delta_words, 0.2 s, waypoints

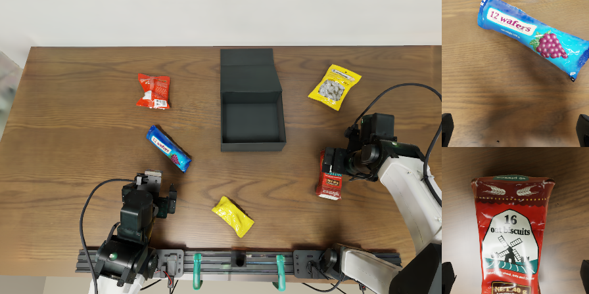R 332 710 191, 4 98 18, 98 0 -22, 90. L -200 712 138, -3 66 75, 99 13 -8, 90. Camera 794, -2 94 34, 100 2 0

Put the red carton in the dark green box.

R left 4 down 32 near 8 tipnear 3 cw 1 tipleft 1 L right 0
